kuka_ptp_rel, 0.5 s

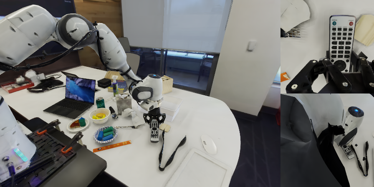R joints -17 59 -12 -93 22 151 109, 580 -322 56, 3 -1 -100, 46 -89 2, 48. Camera -49 -614 642, 76 47 -45, 52 -85 -2

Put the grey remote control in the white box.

PTP_REL {A1 0.48, A2 -0.23, A3 -0.47, A4 0.07, A5 -0.12, A6 -0.69, A7 0.36}
GRIP(8.0)
